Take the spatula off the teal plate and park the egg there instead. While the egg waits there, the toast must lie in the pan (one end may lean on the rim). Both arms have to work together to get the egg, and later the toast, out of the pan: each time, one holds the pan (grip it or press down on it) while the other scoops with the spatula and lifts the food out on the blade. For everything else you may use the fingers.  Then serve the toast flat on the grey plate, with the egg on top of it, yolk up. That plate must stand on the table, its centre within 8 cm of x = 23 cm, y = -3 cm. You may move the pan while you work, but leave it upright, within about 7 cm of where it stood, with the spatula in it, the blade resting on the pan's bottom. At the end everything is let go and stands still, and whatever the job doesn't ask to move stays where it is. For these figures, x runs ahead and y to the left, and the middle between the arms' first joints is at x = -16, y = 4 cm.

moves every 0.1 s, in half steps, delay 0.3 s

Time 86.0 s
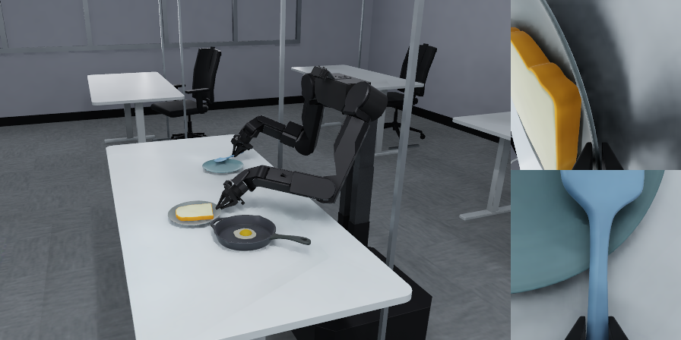C520 R469692830446584505432453555012e568666829 L461695670427561470557579523005e564663647

R496468511 L507514497
R499466507e497488517 L507514497
R495472504e497488517 L507508497496498502496
R496476506 L510500497495498504496
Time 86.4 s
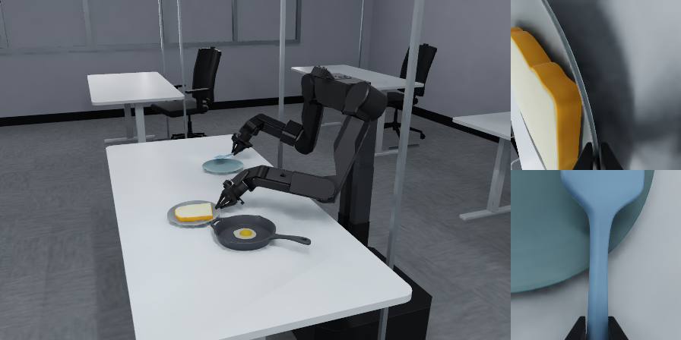C520 R469689830444583500431453555012e567665830 L460694670426561471556580523005e564663647

R499490498 L511490499496500511496
R498494496 L512484503493502514496
R499496498 L517484507494502512497
R499496498 L516480506496502511497
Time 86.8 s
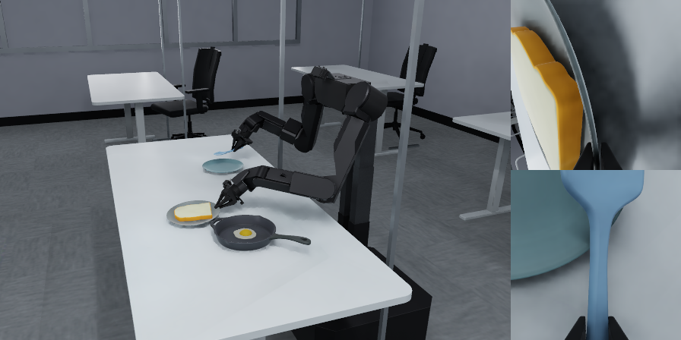C520 R469685831444583500432453556012e567663832 L459693669424556468552583522004e564663647

R499496498e503492510 L513470509498504514497
R499496498e503492510 L512464512499504516497
R502496499 L510460515499504516497
R497496499 L504456518499506516497
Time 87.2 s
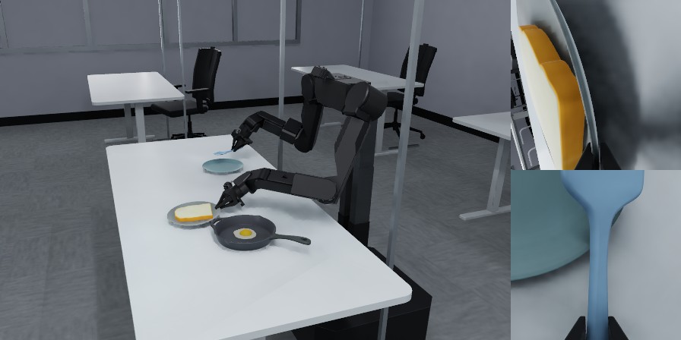C520 R469685831443582501432453557012e567663832 L461694668422552464548586519003e565664647

R497496499 L504454518501506515497
L504458513502504513497
L504460513502504513497
L502462514503504512497
